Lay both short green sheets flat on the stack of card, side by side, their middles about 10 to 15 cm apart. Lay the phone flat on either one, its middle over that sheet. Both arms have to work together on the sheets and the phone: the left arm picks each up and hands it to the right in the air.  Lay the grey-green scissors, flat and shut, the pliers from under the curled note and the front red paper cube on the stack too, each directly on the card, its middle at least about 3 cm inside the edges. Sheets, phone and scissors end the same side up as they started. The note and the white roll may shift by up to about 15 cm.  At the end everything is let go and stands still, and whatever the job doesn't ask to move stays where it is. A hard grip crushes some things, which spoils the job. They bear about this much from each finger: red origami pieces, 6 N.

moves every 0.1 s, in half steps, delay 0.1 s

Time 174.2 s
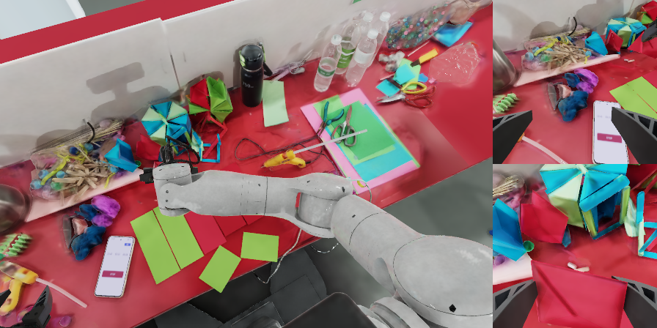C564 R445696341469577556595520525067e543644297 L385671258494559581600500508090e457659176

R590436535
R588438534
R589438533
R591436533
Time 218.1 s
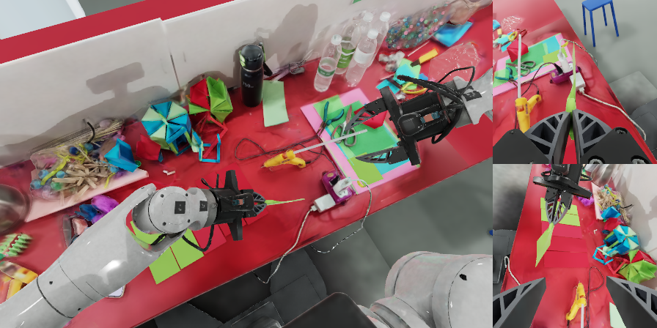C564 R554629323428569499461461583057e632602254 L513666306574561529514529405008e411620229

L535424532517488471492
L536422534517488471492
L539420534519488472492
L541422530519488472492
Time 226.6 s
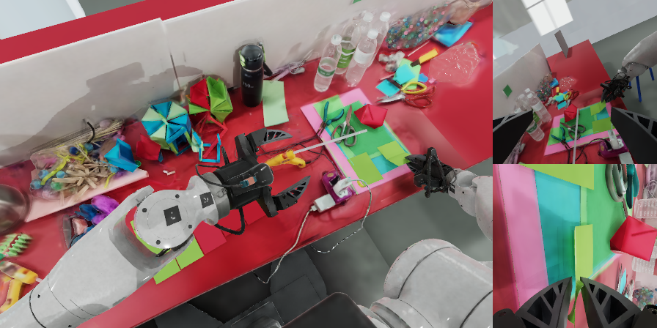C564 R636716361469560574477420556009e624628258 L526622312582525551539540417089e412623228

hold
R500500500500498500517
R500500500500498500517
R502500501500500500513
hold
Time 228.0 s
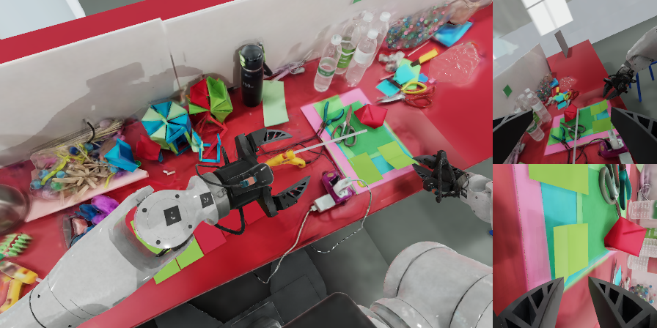C564 R638710355469560573477420556024e627621252 L526622312582525551539540417089e412623228

R473416475489496508540
R444420473480492512540
R419422474477488515540
R413424473474488516532
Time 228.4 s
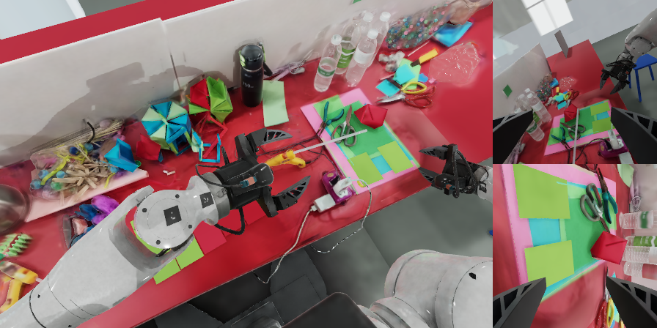C564 R631694349463566565480425564063e631609244 L526622312582525551539540417089e412623228

R411426472473488518520
R414426474474488516508
R415426472474490516500
R414426471473490518500
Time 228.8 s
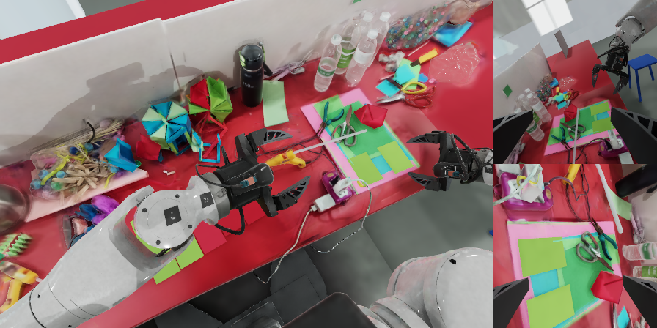C564 R613680343449572548484438577089e632597242 L526622312582525551539540417089e412623228

R412428470473488518500
R411428472474488516500
R413428473474488516500
R414428474474488516500
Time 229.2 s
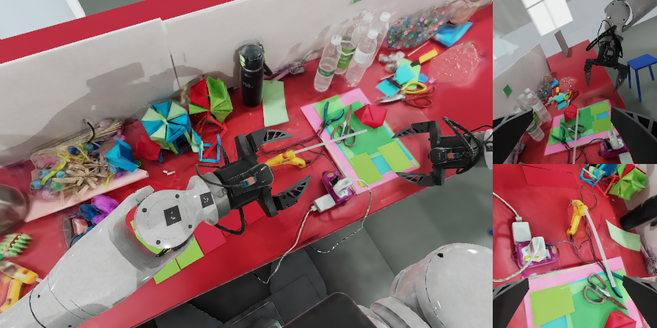C564 R595665336437572529486453587089e633590243 L526622312582525551539540417089e412623228

R414428474474488516500
R411428472473488518500
R414430471473488518500
R415432472474488516500
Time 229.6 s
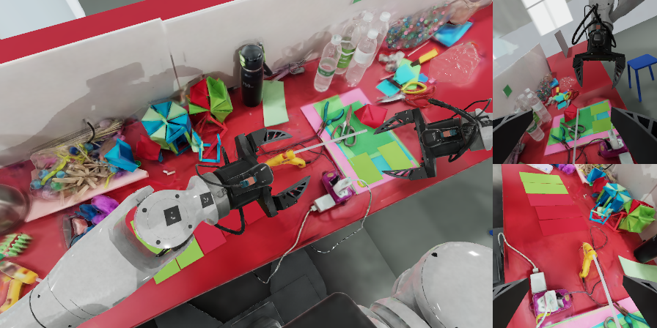C564 R578651330426567509484470594089e633587248 L526622312582525551539540417089e412623228

R413430473474488516500
R411428472473488518500
R414428471473488518500
R414428471473488518500
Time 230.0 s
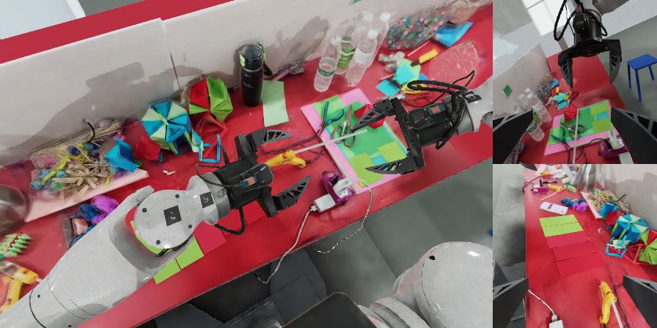C564 R560636324419557490480488597089e633588255 L526622312582525551539540417089e412623228

R429442477479490514500e495494536
R447456481486492511500e495492527
R473480491493498505500
R490494497
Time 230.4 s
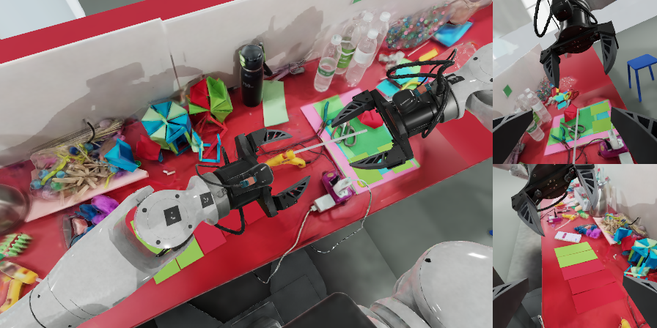C564 R547626320414547478475500597089e632588261 L526622312582525551539540417089e412623228

R500500500
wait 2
L491514504496498500500e496498495
L463556515487492500500e486492479
L423614528473480500500e476484456
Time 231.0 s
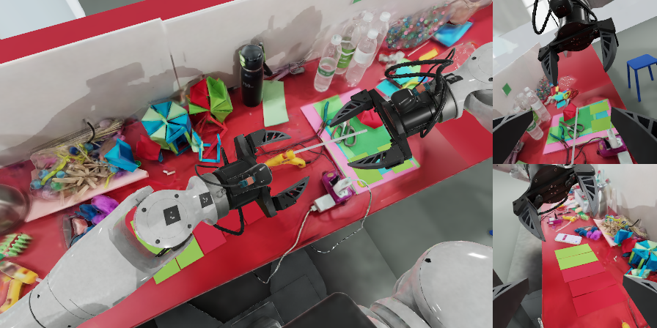C564 R547625320414546478475500597089e632588261 L524624313582526551540537416089e411623227

L373668533462466499500e466476435
L322706523456454498500e463470415
L269732498451442499500e465464403
L346646488468462501500e480476438
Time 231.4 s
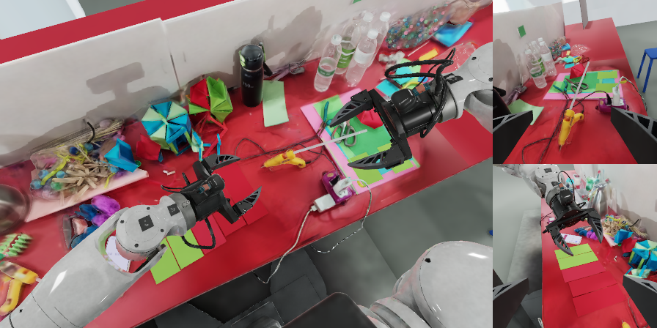C564 R547625320414547478475500597089e632588261 L497658318569538562562514423089e405618214

L326644462470456502500e485472434
L263676422466438500500e484462413
L306644431472452506500e490470432
L314616406477452506500e496470435
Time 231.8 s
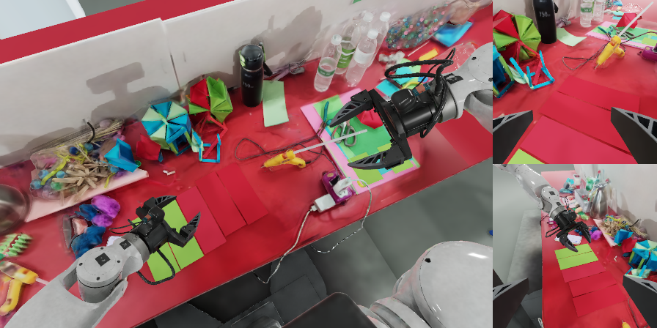C564 R547625320414547478475500597089e632588261 L457691308544554571585499448089e402612199

L283618367475440505500e500466426
L325600385476456508500e501474442
L365566392484464510500e504478453
L373554389487462507500e505478455
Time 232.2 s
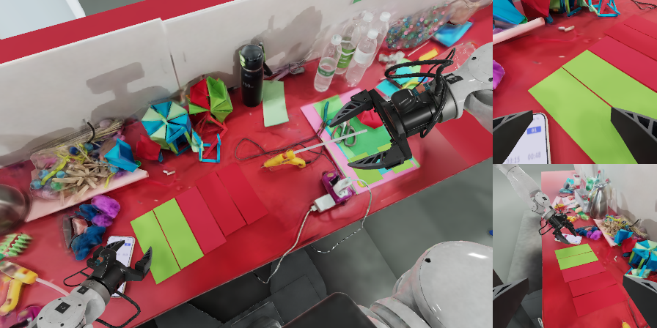C564 R547625320414547478475500597089e632588261 L423711287518566573598497478089e402607187

L382552389485468508500e505480460
L456518455494488503500e502492483
L491500495
L501498503
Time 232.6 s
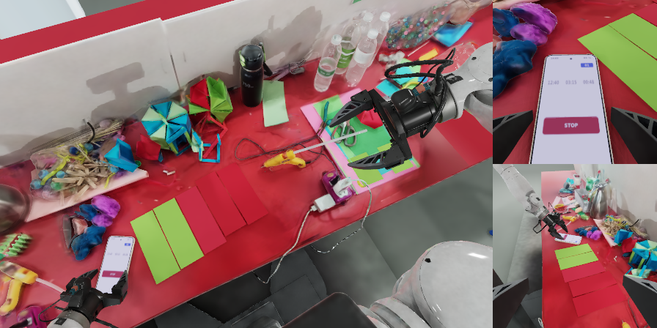C564 R547625320414547478475500597089e632588261 L406718272504571570600500494089e402604181

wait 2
L499502502
L500506500
L500510500
L502510501
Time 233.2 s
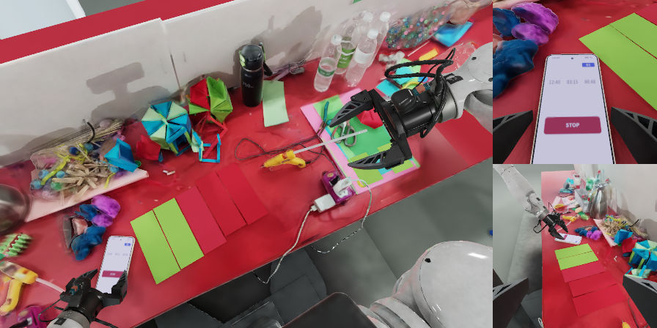C564 R547625320414547478475500597089e632588261 L406718272504571571600500495089e402605181

L502510501
L502512501
L504512502
L503512499
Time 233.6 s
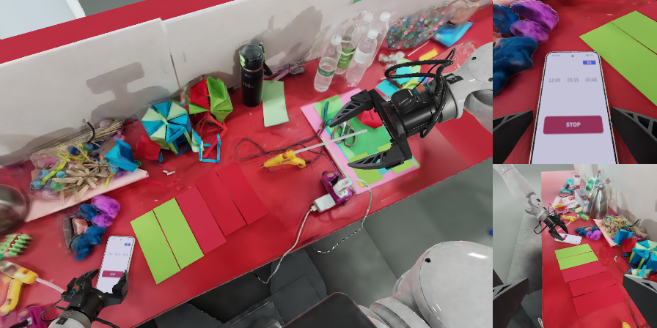C564 R547625320414547478475500597089e632588261 L406720272504571571600500495089e402606183

L503510499
L503510499
L504510502
L502510501
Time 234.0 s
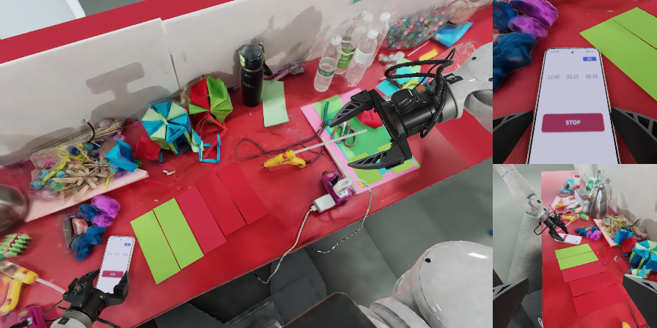C564 R547625320414547478475500597089e632588261 L406722272504571571600500495089e402606184

L503508499
L503504499
L504502502
hold
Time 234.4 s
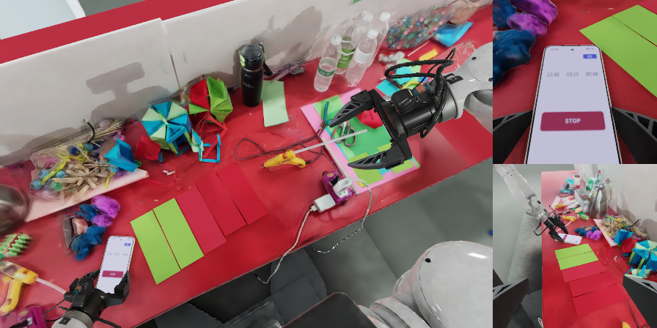C564 R547625320414547478475500597089e632588261 L406723272504571571600500495089e402607184

hold
hold
hold
hold
L500500500500498500460
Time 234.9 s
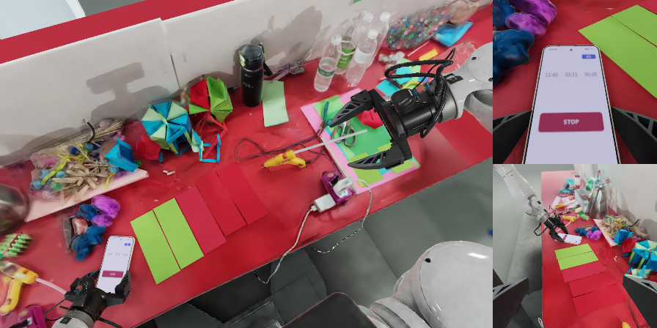C564 R547625320414547478475500597089e632588261 L406723272504571571600500495089e402607185

L500500500500498500460
L501500498500500500460
L503500499500500500460
L503500499500500500460
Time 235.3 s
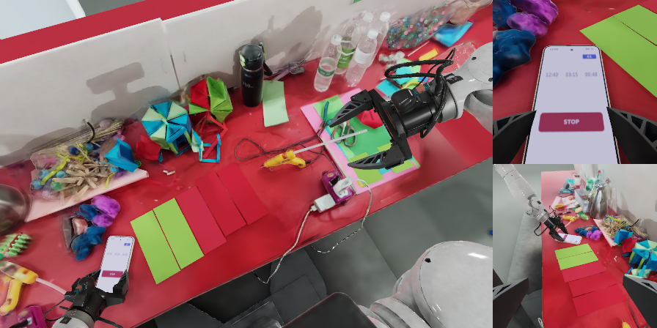C564 R547625320414547478475500597089e632588261 L406723272503571571600500495079e402607184

L503480499
L503460499
L519434512501510503490
L539418525501520503490
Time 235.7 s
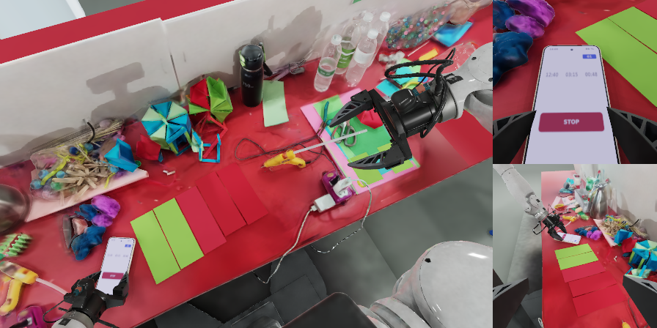C564 R547625320414547478475500597089e632588261 L408719271505572569600500493079e402605182

L562416537501528503490
L569424540500530504490
L579426543500534504490
L582426542499536506490
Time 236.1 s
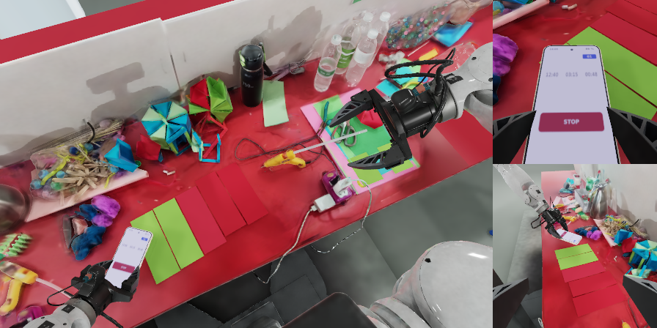C564 R547625320414547478475500597089e632588261 L422706276517575564596501473079e403600177

L579426543499536506490
L581426544500534504490
L583428543500534504490
L586430542500536504490
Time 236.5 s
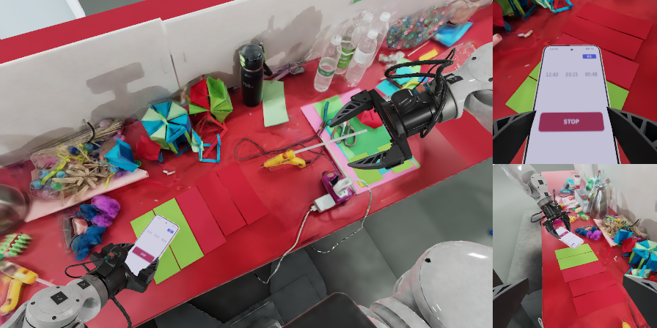C564 R547625320414547478475500597089e632588261 L438693282529578555587503450079e402599180

L586428542500538504490
L588428543498538504490
L569440536500530504490
L551454528503522504490
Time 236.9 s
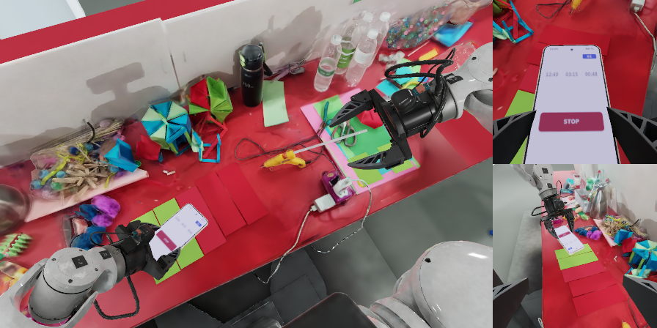C564 R547625320414547478475500597089e632588261 L455681288540581544571503430079e400598190

L524476515502510501490
L509488509
L500494504
L500494504
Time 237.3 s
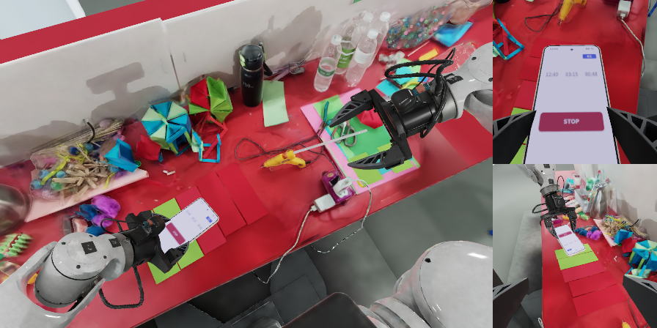C564 R547625320414547478475500597089e632588261 L460677290542581541566504425079e399597195

L500494504
L501496503
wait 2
L503496506e500500509
L510490519500504500490e499498524
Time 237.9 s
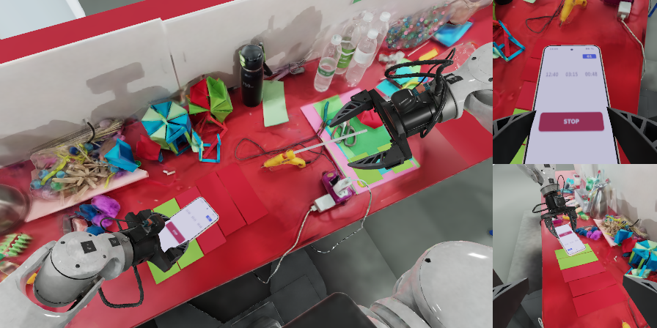C564 R547625320414546478475500597089e632588261 L460677290542581541566504425079e399597196

L519478541502508501490e499494549
L532464559502510501490e501490572
L549450575502514501490e506482593
L567438584502518501490e515474609
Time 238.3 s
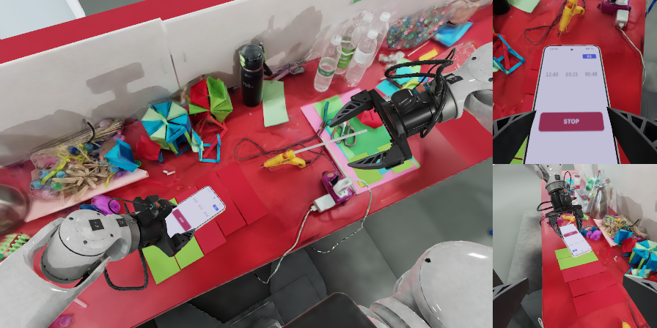C564 R547625320414546478475500597089e632588261 L465672299544581539562503422079e400595207

L584426586503520504490e527464618
L600416581503520504490e540454622
L616408571501522503490e555446621
L629406560501524503490e568440616
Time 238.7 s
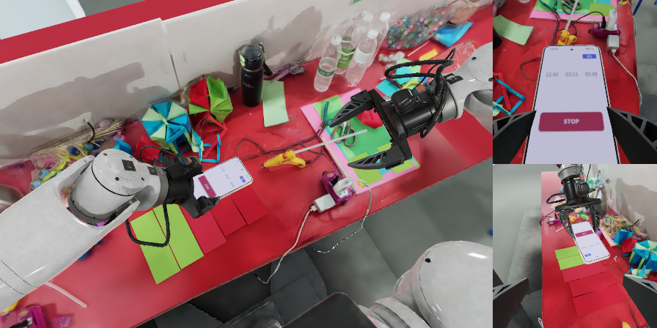C564 R547625320414546478475500597089e632588261 L483657314548581532552503414079e406588229

L639408545500524504490e582438608
L645416525499522506490e591438594
L644424509497522505490e594440580
L633436495497520505490e593446564
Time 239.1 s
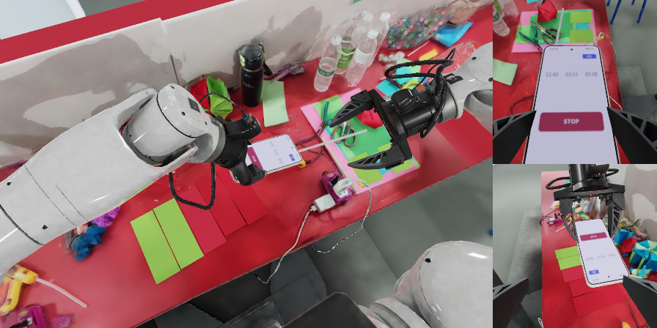C564 R547625320414546478475500597089e632588261 L510640321551583523538502407079e421577249

L617450486497518505490e586454547
L598464481497514505490e575464534
L572474483498510504490e558474523
L541484490499506502490e534484513
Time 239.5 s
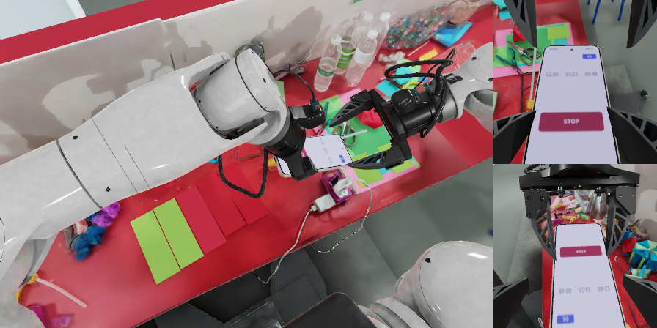C564 R547625320414546478475500597089e632588261 L532631318550585514527500404079e437568259

L514494498e513494505
hold
hold
L498498504
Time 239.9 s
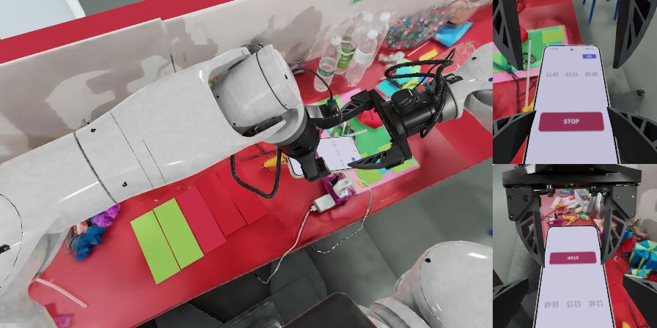C564 R547625320414546478475500597089e632588261 L536630317550586513525500403079e441567260

L498498504
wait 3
L503490504
L506480505
L511476506e524460492
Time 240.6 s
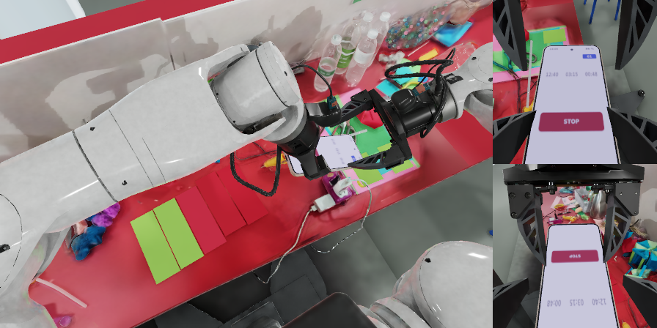C564 R547625320414546478475500597089e632588261 L536628317550586513525500403079e441566260

L513478505e528454490
L506484505
L505488503
L504496502
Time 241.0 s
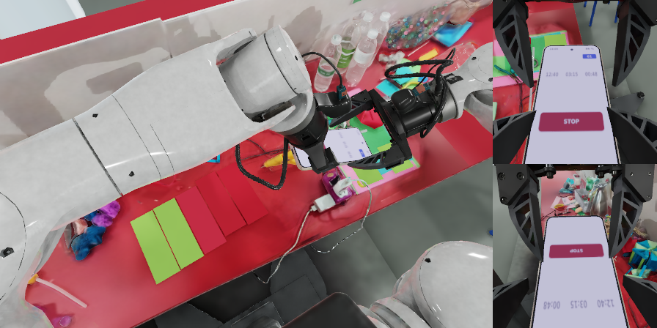C564 R547625320414546478475500597089e632588261 L538624318550586513525500403079e445560259

L502498501e510484494
Le509486496
hold
hold
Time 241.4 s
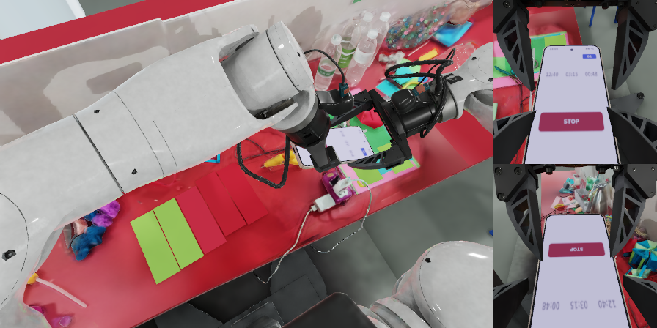C564 R547625320414546478475500597089e632588261 L539623318550585513525500403079e446558258

hold
hold
hold
R500500500500500500460
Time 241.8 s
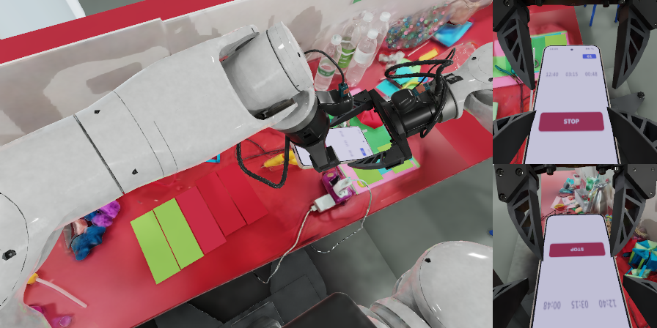C564 R547625320414546478475500597089e632588261 L539624318550586513525500403079e446558258

R500500500500498500460
R501500498498498499460
R499500497498498499460
R499500497500500500460
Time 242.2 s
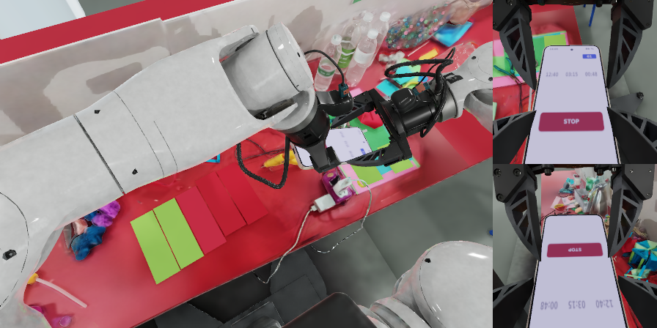C564 R547625320414547478475500597079e632588262 L539624318550586513525500403079e446558258

hold
hold
hold
hold
L500500500500500500514
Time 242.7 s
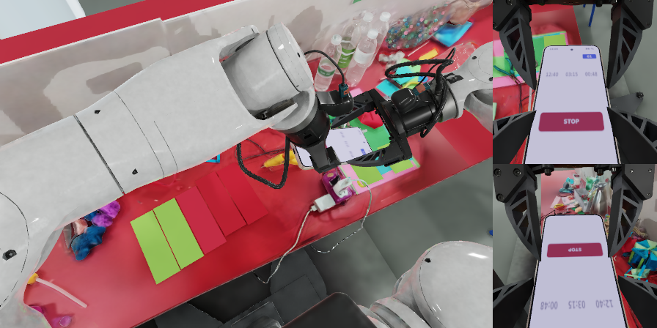C564 R547625320414547478475500597079e632588261 L539624318550586513525500403079e446558258

L500500500500500500511
L500500500500500500510
R502500505
R502500505
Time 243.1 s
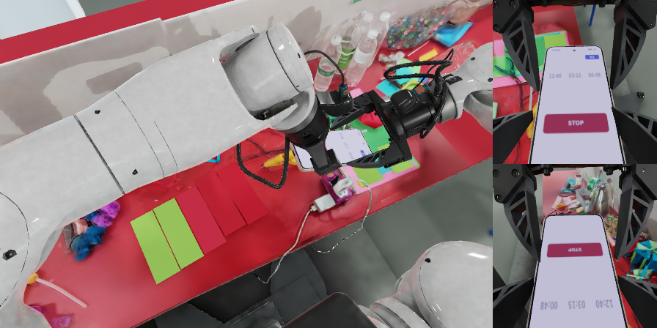C564 R547625319414547477475500597079e632588261 L539624318550586513525500403088e446558258

hold
hold
L484470496
L470442493
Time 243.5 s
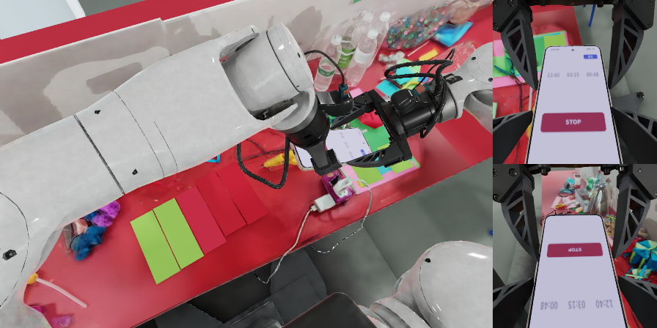C564 R547625320414547478475500597079e632588261 L539623318550586512525500403089e446557257

L455416495
L452408493e494436447
L469440500e502452461
L483476507
